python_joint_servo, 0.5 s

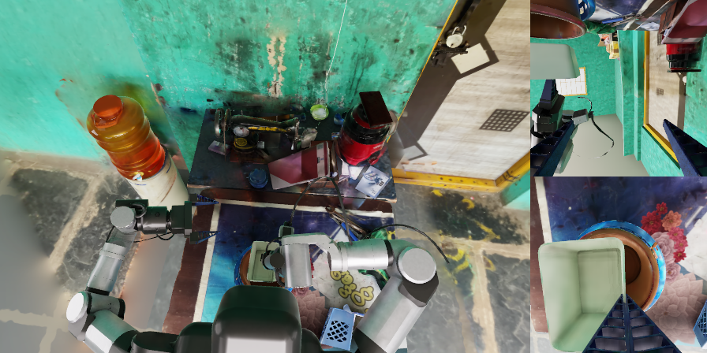R joints -99 -62 68 -134 -89 78 13, 296 -63 234, 28 15 -95, -7 -98 -18, 2. L joints -32 58 -11 -82 135 72 -11, 428 142 288, 17 -95 -24, 99 17 0, 103. Camera 25 -50 1274, 50 3 -87, 4 -100 -1
right.servo_j([-1.729, -1.090, 1.188, -2.331, -1.546, 1.369, 0.219])
right.gripper.move(0.002)
left.servo_j([-0.557, 1.018, -0.195, -1.432, 2.358, 1.259, -0.187])
left.gripper.move(0.103)

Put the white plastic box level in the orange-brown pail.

right.servo_j([-1.646, -1.046, 1.279, -2.334, -1.400, 1.332, 0.241])
right.gripper.move(0.000)
